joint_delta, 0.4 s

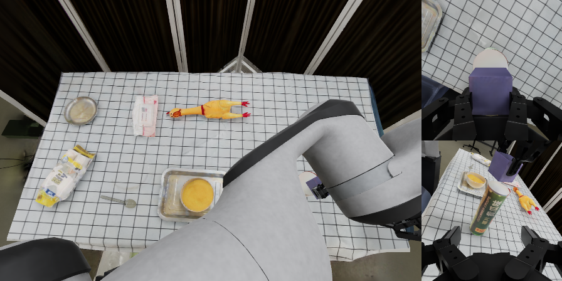R joints -19 15 -45 -130 45 79 130, 301 -459 216, 24 88 -41, 92 -7 39, 85. L joints -53 17 -7 -101 2 117 -135, 330 -293 268, 0 0 -100, 50 -87 0, 41. Camera 214 -1 836, 36 1 -93, 5 -100 1

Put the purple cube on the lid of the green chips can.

R500500500500500500500499 L510522509490498531521460
